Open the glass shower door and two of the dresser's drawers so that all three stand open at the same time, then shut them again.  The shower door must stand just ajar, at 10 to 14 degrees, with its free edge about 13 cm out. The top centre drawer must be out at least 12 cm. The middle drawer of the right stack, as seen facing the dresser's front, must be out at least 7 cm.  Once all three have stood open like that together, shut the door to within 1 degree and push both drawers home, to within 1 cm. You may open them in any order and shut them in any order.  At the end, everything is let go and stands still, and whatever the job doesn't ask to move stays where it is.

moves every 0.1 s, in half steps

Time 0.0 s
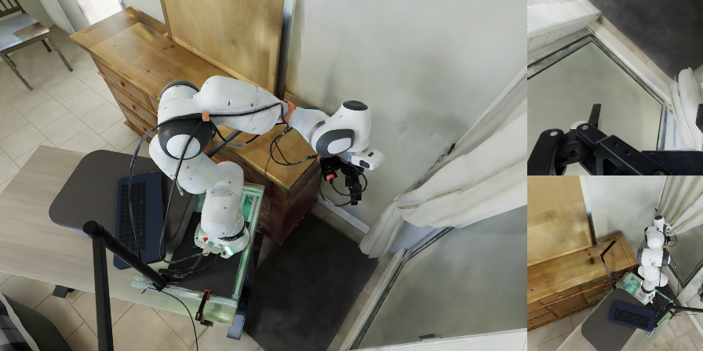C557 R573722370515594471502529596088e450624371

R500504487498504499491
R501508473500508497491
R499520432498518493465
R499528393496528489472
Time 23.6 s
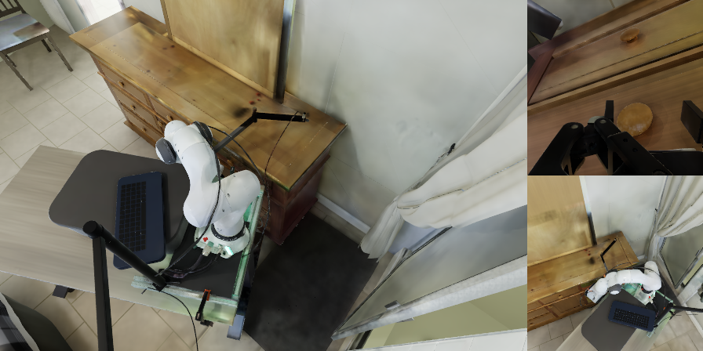C557 R443861472535593513459503591066e422717429

R528526506500496500500
R538534506500494497500
R544538506499490494500
R545538504499486492500
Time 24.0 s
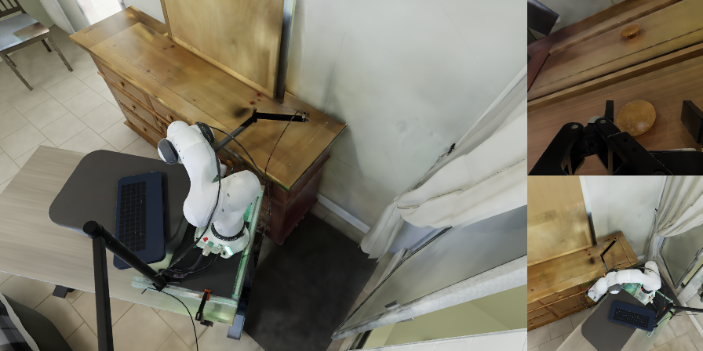C557 R447864473535593514456503590066e423719429

R538534504498484489500
R532530507500482487500
R526524509500480487500
R520520513503480487500
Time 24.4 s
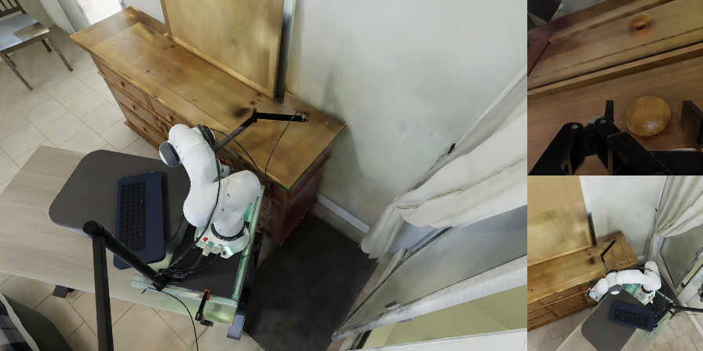C557 R452866473538591516451505587066e424722428

R515518514503480487500e476540472
R513516513503480487500
R510514513501482488500
R508514509500486490500
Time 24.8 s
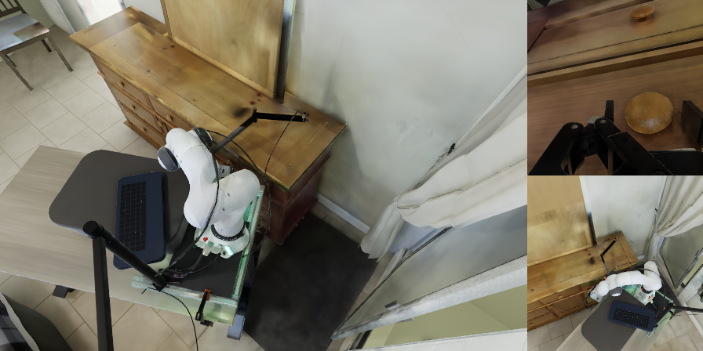C557 R454867474540590519446507584066e421724426

R506512509500490493500
R506510509500492493500
R504508508502494494500
R504508505501494496500
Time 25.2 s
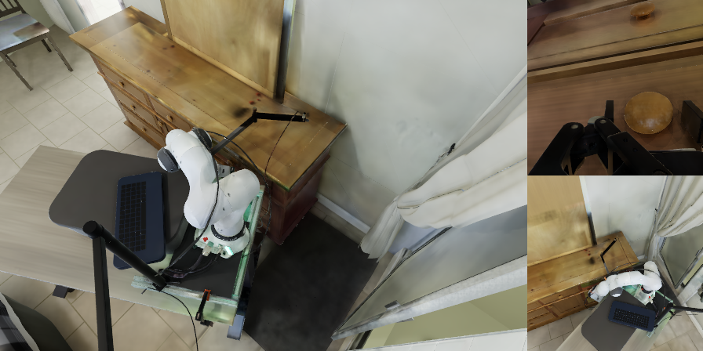C557 R454868475541589520444507583066e421725426

R504508505501494496500
R500510503
R499508502
R500506500
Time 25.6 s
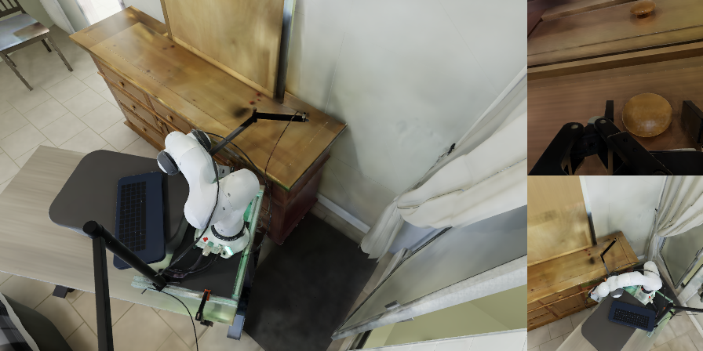C557 R454869475541589521442508581066e420727425

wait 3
R501496498
R501496498
R501496498
R501496498
R501496498
R501496498
